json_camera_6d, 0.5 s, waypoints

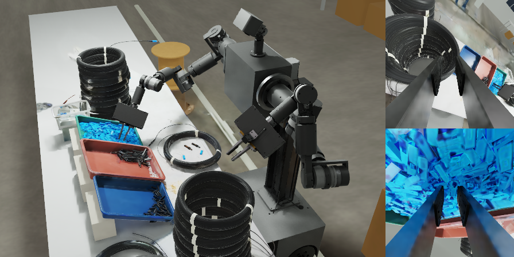R -348 44 2069, -36 93 2, 93 36 9, 18. L 132 87 1386, -73 66 17, -59 -74 32, 18. Camera 1274, 0 -83 -56
{"right": {"position": [-0.348, 0.044, 2.069], "rotation": [-0.079, -0.049, 0.996, 0.930, 0.356, 0.091], "gripper": 0.018}, "left": {"position": [0.132, 0.087, 1.386], "rotation": [-0.337, -0.138, -0.931, -0.589, -0.741, 0.323], "gripper": 0.018}}

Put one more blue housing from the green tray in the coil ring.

{"right": {"position": [-0.345, 0.045, 2.069], "rotation": [-0.084, -0.055, 0.995, 0.931, 0.351, 0.097], "gripper": 0.004}, "left": {"position": [0.132, 0.087, 1.386], "rotation": [-0.339, -0.140, -0.930, -0.583, -0.745, 0.324], "gripper": 0.017}}
